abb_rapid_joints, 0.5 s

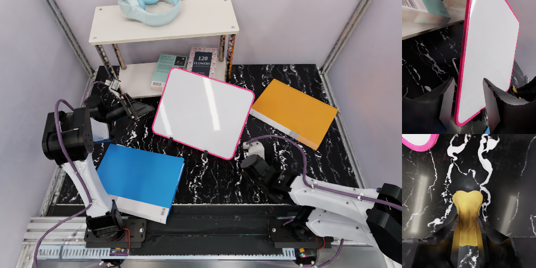R joints 50 66 21 -11 22 28, 189 -157 25, 63 15 -76, 26 -97 2, 21. L joints 11 119 52 62 67 -41, 438 227 115, 57 -82 -4, -55 -41 73, 40. Camera -120 10 854, 51 1 -86, 0 -100 -1
T_ROB_R: MoveAbsJ [49.8,65.9,20.6,-11.0,22.4,27.7], vmax, fine, tool0;
T_ROB_R: g_MoveTo 21.4;
T_ROB_L: MoveAbsJ [11.4,119.3,51.6,61.7,66.8,-41.3], vmax, fine, tool0;
T_ROB_L: g_MoveTo 40.0;

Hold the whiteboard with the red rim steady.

T_ROB_R: MoveAbsJ [49.8,67.1,20.7,-9.8,20.6,27.7], vmax, fine, tool0;
T_ROB_R: g_MoveTo 0.0;
T_ROB_L: MoveAbsJ [11.6,118.9,50.3,61.6,66.0,-42.0], vmax, fine, tool0;
T_ROB_L: g_MoveTo 40.4;
